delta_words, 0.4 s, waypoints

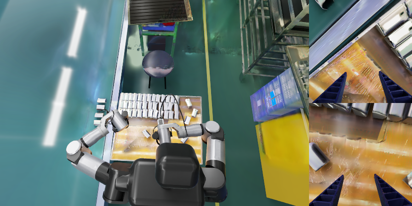R 48 1236 203, -3 97 22, 99 0 12, 61. L -249 1232 267, -14 98 12, 66 1 75, 65. Camera 1319, -1 94 34, 100 1 0

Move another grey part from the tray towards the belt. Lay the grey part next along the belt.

R right 25 near 5 tipnear 1 cw 4 open 1 L right 25 near 5 tipaway 0 close 1
